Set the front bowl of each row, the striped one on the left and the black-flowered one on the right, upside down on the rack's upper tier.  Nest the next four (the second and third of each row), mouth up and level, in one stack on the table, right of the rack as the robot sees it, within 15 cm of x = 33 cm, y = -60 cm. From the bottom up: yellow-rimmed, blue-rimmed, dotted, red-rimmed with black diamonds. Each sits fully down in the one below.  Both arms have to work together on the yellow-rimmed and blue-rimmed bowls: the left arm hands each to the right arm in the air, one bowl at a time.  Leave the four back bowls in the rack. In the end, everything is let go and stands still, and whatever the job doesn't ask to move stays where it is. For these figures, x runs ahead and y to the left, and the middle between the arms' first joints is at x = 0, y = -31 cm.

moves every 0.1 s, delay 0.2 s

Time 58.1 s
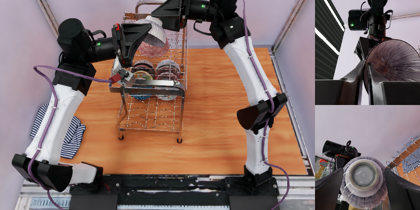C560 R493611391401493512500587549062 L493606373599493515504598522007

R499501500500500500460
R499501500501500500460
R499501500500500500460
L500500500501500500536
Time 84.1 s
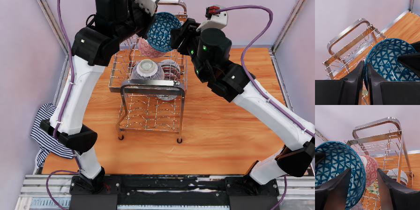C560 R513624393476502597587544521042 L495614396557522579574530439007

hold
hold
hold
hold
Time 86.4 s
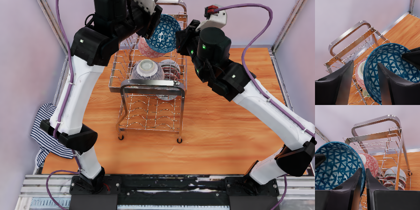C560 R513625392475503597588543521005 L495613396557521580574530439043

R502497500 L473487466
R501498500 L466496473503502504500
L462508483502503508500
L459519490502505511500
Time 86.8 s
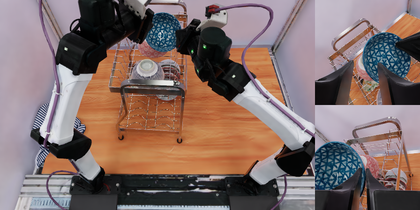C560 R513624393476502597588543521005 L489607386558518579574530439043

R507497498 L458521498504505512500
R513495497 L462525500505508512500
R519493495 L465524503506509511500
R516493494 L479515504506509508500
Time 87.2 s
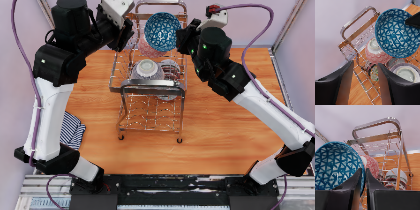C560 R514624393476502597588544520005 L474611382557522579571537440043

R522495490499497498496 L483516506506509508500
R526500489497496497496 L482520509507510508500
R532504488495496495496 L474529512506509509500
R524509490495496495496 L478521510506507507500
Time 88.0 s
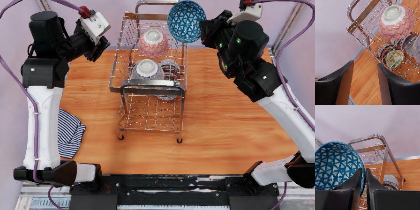C560 R532614390479497598586546520005 L456624386560525576560550437043

R519536489490495493496 L489529510505509506500
R515542488489494493496 L491531509506510506500
R519553488487493491496 L487542512505511507500
R515547492489495492496 L488533509504508506500
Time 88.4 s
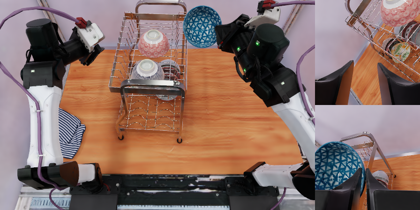C560 R542617387479501598588545518005 L450632389562526574553555436043

R513546490489494492496 L492532509505509506500
R510548489489494493496 L494535510505510505500
R515556488488494492496 L491547511504511505500
R512549491489495492496 L491539509502508504500
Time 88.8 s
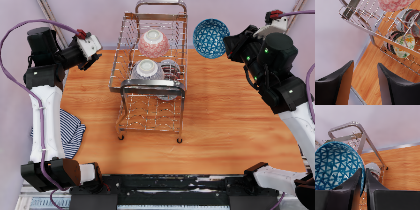C560 R550626384479507597589543516005 L446642392565527571546561435043

R510549490489494492496 L493540509503509504500
R508549490489494492496 L496541509504510504500
R512558489488494492496 L495550510504511505500
R509549491489495493496 L495542508502509503500
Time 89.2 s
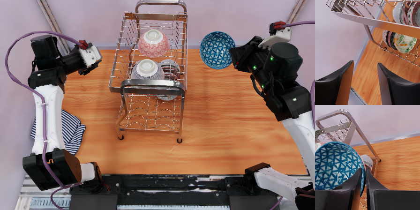C560 R556635382479514597590541514005 L443652395568529567539564434043

R509549490489494493496 L497542508502509504500
R509549489489494494496 L500542506504510504500
R512558487487494493496 L501550506504512504500
R508549489489494494496 L500544504502509503500
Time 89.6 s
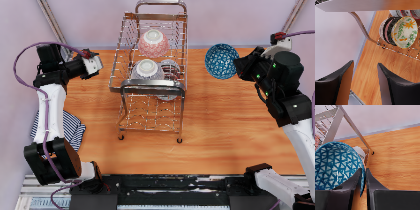C560 R561645379479521596592538512005 L442663398571530563530568433043

R507549489488494494496 L504544503502510503500
R507551488488493495496 L509543502504510504500
R512559486486494494496 L513549502504512505500
R508551488488494495496 L511543500501510503500
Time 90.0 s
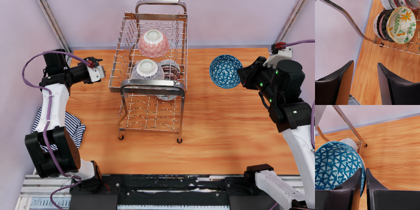C560 R567655377480527594593535509005 L442674400574532559522572434043

R506550487488493496496 L519539499501511504500
R506552486488493496496 L525534498503512505500
R510559483486493496496 L532539498503513506500
R506549486488494497496 L524536497500510505500
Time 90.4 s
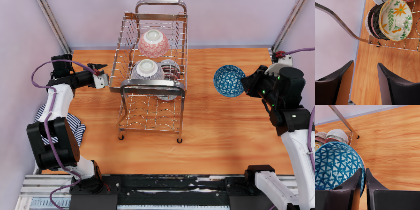C560 R572666375481534592594533507005 L445684402577534554512575435043

R505548485488493497496 L523532498499507506500
R505550484487492498496 L525525499499506507500
R509558481486493498496 L533525500499508509500
R505550484487493499496 L525524499497506507500
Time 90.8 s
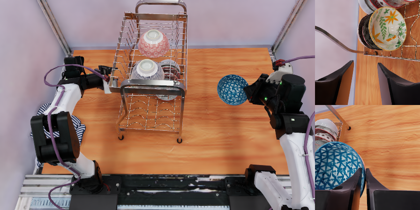C560 R577675372483541590595531505005 L454690403581536547501578437043

R503551482487492499496 L521521502497504507500
R503550481487491500496 L520512506498503507500
R507558479486492500496 L527507508499504507500
R503549482487493500496 L522506506499504506500
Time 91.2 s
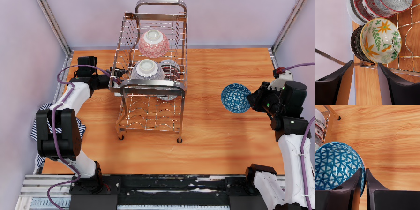C560 R582686370484547587596528502005 L463695403581542541492578437043

R501549481487492501496 L517512507497502505500
R501550481487491502496 L514516511495501504500
R504556478486492503496 L517518513494501503500
R500549480487492503496 L515516509494502502500
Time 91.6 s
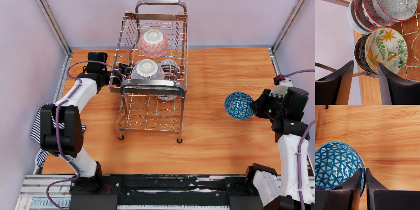C560 R587695367486553583597526500005 L471695406581545538485579440043

R496542482489491503496 L511517508494500500500
R494536484491491503496 L508515509495499499500
R495535483491492504496 L509516511495499499500
R494534484491492505496 L510515510495499498500
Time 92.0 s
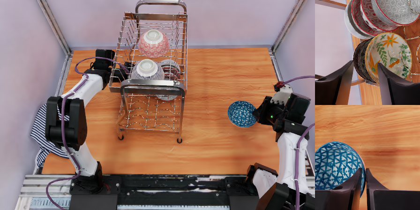C560 R592706364487561578597524498005 L476698410581547535482577439043

R491530485492492505496 L507511508496499499500
R488524487494492505496 L505509507496499498500
R485519488495492506496 L505507507496499499500
R484517489495493506496 L506508507496499498500
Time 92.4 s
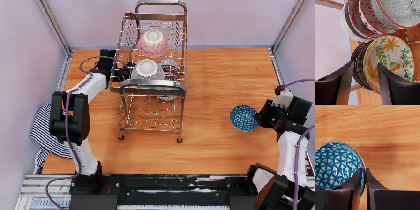C560 R595711362487564576597523497005 L478701412582547534483576437043

R484516489495493507496 L507510506496499498500
R484517489495494507496 L506511505496499499500
R484517488494494507496 L505510505496499499500
R486516489495495506496 L503508503496500499500
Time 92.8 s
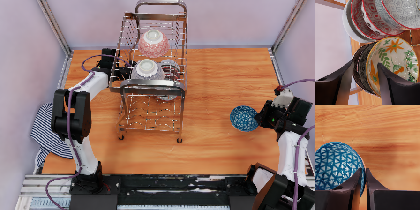C560 R595711362487563576597522498005 L480702415582546534484576437043

R489511491496496505496 L502506502497499499500
R492506493497497504496 L501506500497500500500
R495503495497499503496 L501506500497500500500
R498502497 L500507499496500500500
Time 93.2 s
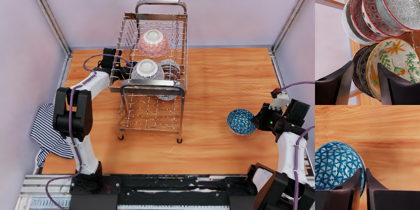C560 R592714360481565574596526502005 L481703416582545534485576436043

L500507499496500500500
L500507498496500500500
R501498501 L500506497496500500500
R501498501 L500504497497500500500
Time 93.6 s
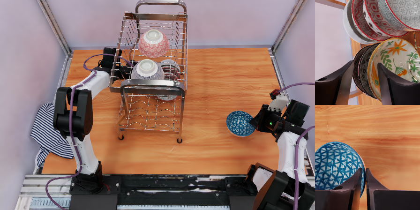C560 R591715359479566572596529502005 L481703417582545534485576436043

R501498502 L500502497
R501498502
R501498502
R501498502
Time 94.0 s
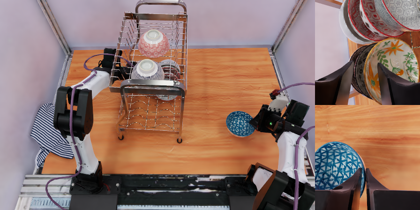C560 R591715359478566572596529502005 L481705416582546533485574434043

R501498501
R501498501
R502498501 L501500500500500499490
R501498501 L502499501500500499490
R502498501 L502499501500500500461
R501498501 L502499501501500500467
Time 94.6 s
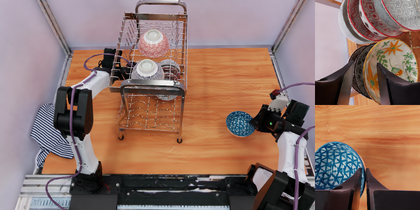C560 R591715359478566572596529502005 L481705416582547533485573434040

R502498501 L501499501501500500480
R501498501 L502499502502500500494
R501498501 L502499502502500500494
R501498501 L502499502501500500494
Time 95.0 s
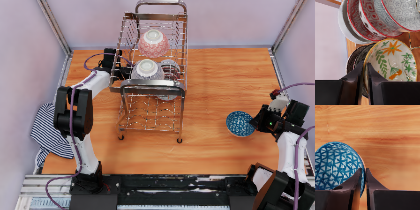C560 R591715359479566572596529502005 L481705416582547533485573433007

R501506501501500500496 L500497501506501499494
R500514500502500502496 L500495501511501498494
R499522499502500503496 L499493499516501498494
R498530498501499505496 L499491498521502497494
R496532496500499506496 L499490498524502497494
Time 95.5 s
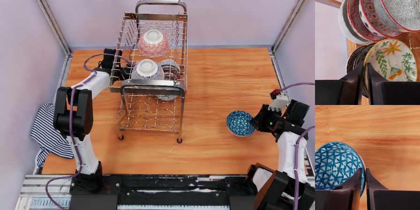C560 R592716359480566573596528502005 L481705415582546534486574434007

R495527498501498505496 L500490498525503497494
R495522499503498503496 L500491496526504497494
R495518500503497502496 L501492494527505498495
R495515500502498502496 L501493492528505498495
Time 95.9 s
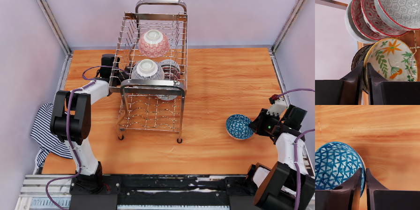C560 R592723358479566572595531500005 L480703414583537541488584448007

R495511499501498502496 L500494490527505499494
R495509498501498502496 L499495487526505499494
R494509496501498503496 L499496485525505499494
R493510495500498503532 L499495484524507499494
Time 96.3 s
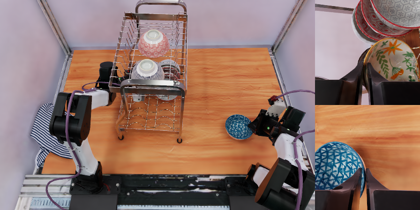C560 R593725360479565573595530501005 L480703412585526545489594467007

R493510494500498503532 L499494483523508500494
R493509494499498503527 L499494483521509501494
R496508495 L499493482521510501494
R500496492 L499492483520510501494
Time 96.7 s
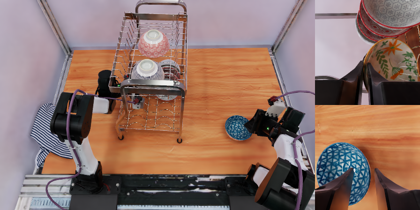C560 R592726360477563574595532503034 L480703409587517546489598485007

R503484489 L499491483519510502494
R503475488 L499490484517509502494
R502469490 L499489486515507502494
R501470492 L497489489514505501494
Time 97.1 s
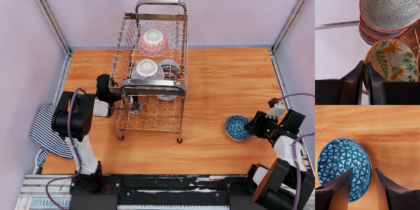C560 R592725358476563574594534501035 L480703405590512541488599498007

R499477491497498500500 L496489491512504501494
R498482491496498500500 L495489493512503501494
R498486492497498500500 L496490494511502501494
R499489494 L496488493511502501494
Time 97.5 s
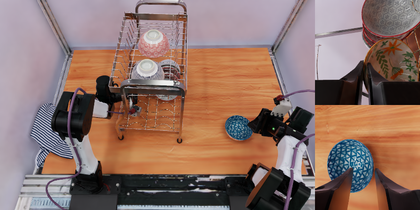C560 R593718357476562575594533502035 L481702403593510537487599504007

R500491496 L496487492511501501494
R500492497 L495484491512501501494
R500492499 L496482490512501501494
R501491499 L495479490513501501494
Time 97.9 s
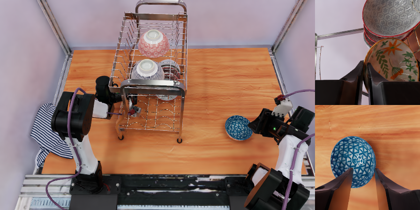C560 R592716355475563573594535502035 L481702402593510536487599507007

R501491500 L496478492513501500494
R501492500 L496478493512501500494
R501496499 L497479494512501500494
L496480494511501500494
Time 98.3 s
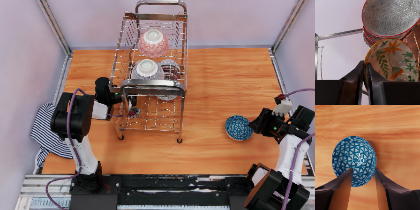C560 R592715355475563573594534503035 L481702401593510536486599508007

R500502499 L496480494511501500494
L496481494511501500494
L497482495510501500494
L498487497507501500494
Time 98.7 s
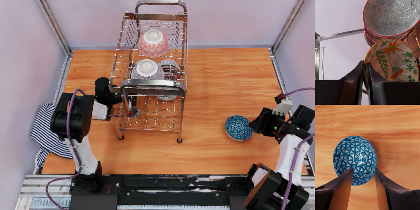C560 R592714355475564573594533503035 L481701400593509536486599510007

L498494500504500501494
L497500502
L498503503
L498504503
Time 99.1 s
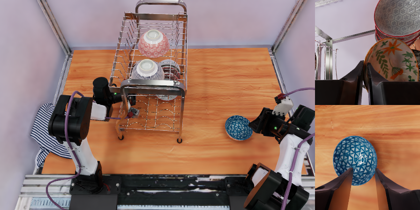C560 R592714355475564573594534503035 L481696398594506534487597519007

L499504502
L499504502497498500494
L499504502
L499503502
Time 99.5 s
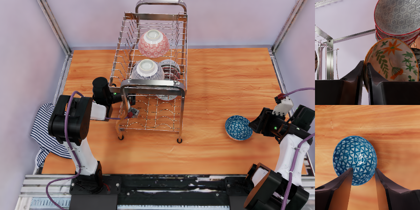C560 R592714355475564573594533503035 L481696398594506534486597520007

L500502502
L500502501
hold
hold
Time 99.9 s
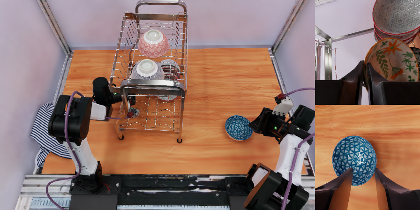C560 R592714355475564573594533503035 L480696399593507536486597519007

hold
hold
hold
hold
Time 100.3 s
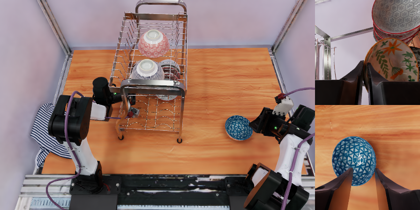C560 R592714355476564573594533503035 L480697399593507536486597518007

hold
hold
L499496500499497500494
L497492500498494499494
L494485500496488499494
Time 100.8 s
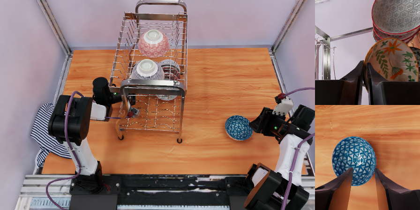C560 R592714355476564573594533503035 L480697399593507536486597518007

L493478500495484498494
L491476503495480500494
L488477508495478501494
L480484514494476503494
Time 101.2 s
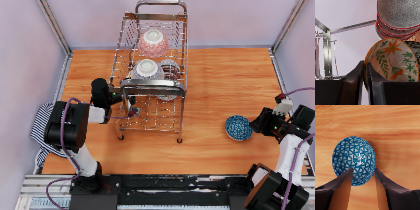C560 R592714355476564573594533503035 L478692398589507546485598514007

L472490519493474503494
L463495522494476503494
L458493524495479503494
L457490523498483502494
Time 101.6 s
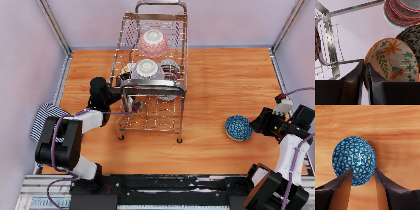C560 R592714355476564573594533503035 L473685400577510563481598507007

R495494502501500500506 L455481523499486500494
R491488504502500500506 L457472521500491497494
R488483505504501500505 L459467519500494494494
R480468510508501499500 L454458517498497489494
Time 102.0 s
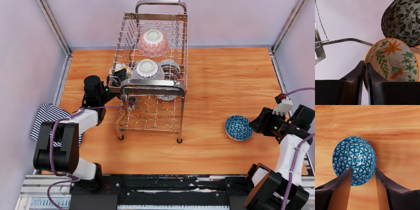C560 R592714355475564573594533503039 L460688405564518575479598495007

R473456514510501499500 L451453514495499485494
R466443519513501500500 L455441510493501481494
R465436521514503501500 L461432506492502479494
R467434521515506503500 L481423500490503477494
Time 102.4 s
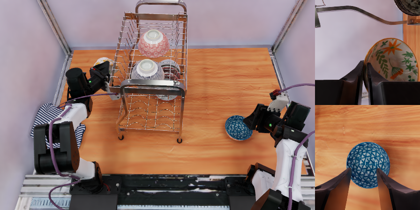C560 R584705357473559577594532509041 L442680410558516580489599488007

R468435520514507505500 L495421496488503476494
R469434520515508506500 L509421492486502476494
R470432521515509506500 L513422490485501476494
R470430522516510507500 L515426490484499476494
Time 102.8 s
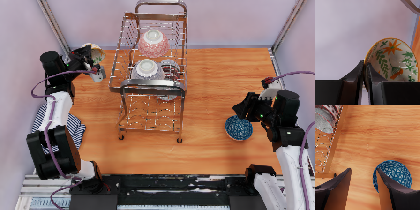C560 R569686362468546583593532518041 L431658412557509582510598482007

R470431523516510508500 L517429490483499476494
R471431522516511508500 L520432490482498475494
R471430521516511509500 L520434490481497475494
R469428520516511510500 L523443493479497474494
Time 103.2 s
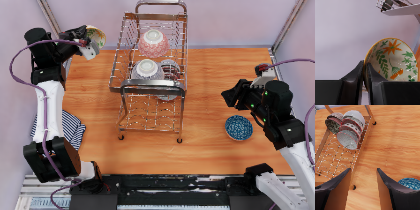C560 R556667365465533588591535523041 L435632409558504581530592474007

R469427519516512511500 L527454495476497473494
R473436517514512510500 L529476497476497476494
R478444514512511509500 L531492497476498479494
R483450512511511509500 L531502497478498482494
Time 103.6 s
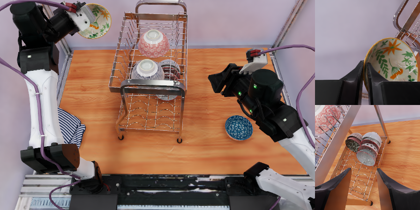C560 R543651369464521591589538526041 L442609405559500581546582466007

R490462509509510507500 L522505500482497487495
R488460507509509508500 L525504500484497488495
R484460507508508508500 L530504498485498489495
R477457507508507508500 L539503497485499488495
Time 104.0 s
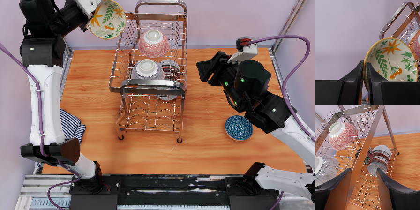C560 R532638373468511594587541525041 L454605403560505580559564451007

R483466506507506507500 L531502498489499490495
R488471505506506506500 L530503498489498490495
R491472504506507506500 L530504499488497490495
R486468503506506506500 L539504498487498490495
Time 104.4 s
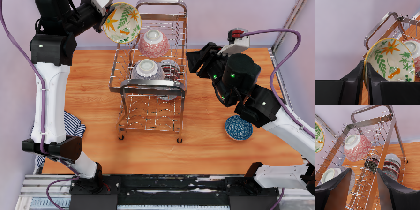C560 R524629374470504595586545525041 L465607400562510578564551442006

R489473502505505505500 L533501499490499491495
R497483502504504503500 L532503500490498492495
R505490501503504502500 L529505501490497492495
R506492500502504501500 L531503501491497492495
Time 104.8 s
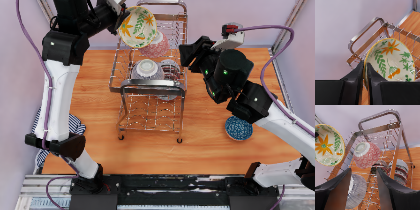C560 R518622375472499596584548525041 L476609398564515576566540436006

R506493500502503501500 L532503500491499492495
R505494499502502500500 L520500502494498494495
R504494499 L515498504496497494495
R504494499 L514497503497498495495
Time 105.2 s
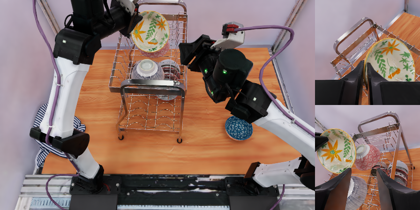C560 R519622375474499596584548524041 L486612397564519574568530433006

R503495499 L516496502498499495495
R502496499 L517496503498500495495
R502497498 L515497503498499496495
R501497498 L513496503498499496495
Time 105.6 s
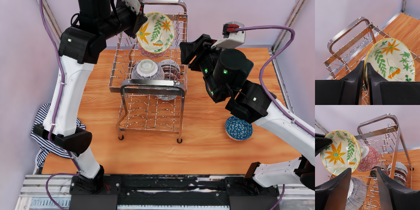C560 R519621376475498597585548523041 L489614396564521574570525433006

R501498499 L513495502499499496495
L513495502499500495495
L511495502500500496495
L509494504500500496495
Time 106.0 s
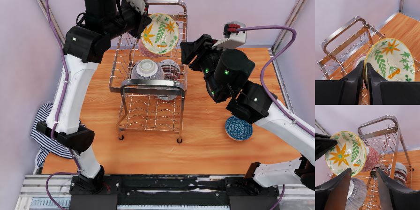C560 R520620375475497597585548524041 L492615396564523574570522432006

L508494505501500497495
L507494505501500497495
L506493504502500497495
L506492503502500497495
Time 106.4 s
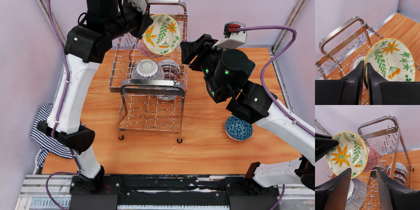C560 R520620375475497597585548524041 L493615396564523573571520432006

L506492503502500497495
L505492503502500498495
L503494502
L500495501
